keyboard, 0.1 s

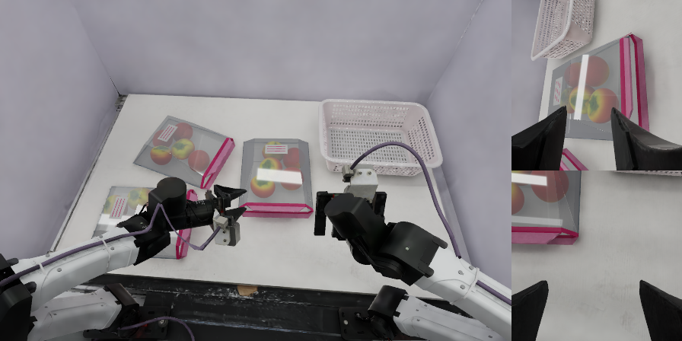R 180 656 329, 1 57 82, 100 0 -1, 88. L -49 661 371, 92 26 30, 0 75 -66, 41. Camera 838, -2 82 57, 100 3 0

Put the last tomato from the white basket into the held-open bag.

-
